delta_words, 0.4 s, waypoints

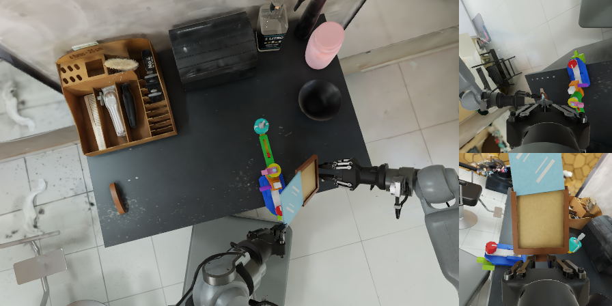R 266 973 63, -82 55 13, -12 -40 91, 26. L 140 813 -81, 55 77 31, -83 54 13, 4. Camera 1150, 1 99 12, 100 -1 0

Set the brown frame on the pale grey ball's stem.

R tipaway 0 close 14 L left 2 up 2 away 7 tipnear 3 cw 2 close 4
